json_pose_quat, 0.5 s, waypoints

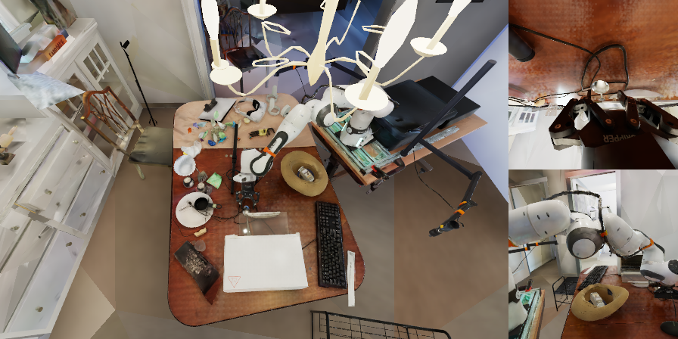R 812 116 28, 34 62 -71, -88 48 1, 65. Camera 991 578 1195, -24 -49 -84, -90 43 0
{"arm": {"position": [0.812, 0.116, 0.028], "rotation": [0.328, -0.470, 0.795, 0.199], "gripper": 0.065}}

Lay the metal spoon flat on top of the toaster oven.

{"arm": {"position": [0.823, 0.120, 0.011], "rotation": [0.335, -0.467, 0.795, 0.197], "gripper": 0.064}}
